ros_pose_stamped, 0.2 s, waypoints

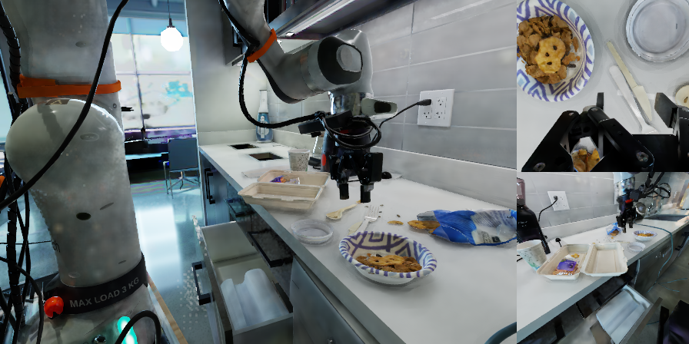R 477 -108 87, -11 -18 -98, 21 96 -20, 58. Camera -13 -449 290, 55 80 -24, 82 -58 -4
pose: {position: {x: 0.4773, y: -0.1082, z: 0.0869}, orientation: {x: -0.109, y: -0.989, z: 0.094, w: 0.045}}
gripper: {position: 0.0581}

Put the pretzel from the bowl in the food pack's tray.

pose: {position: {x: 0.4573, y: -0.1430, z: 0.0866}, orientation: {x: -0.176, y: -0.978, z: 0.104, w: 0.034}}
gripper: {position: 0.0584}
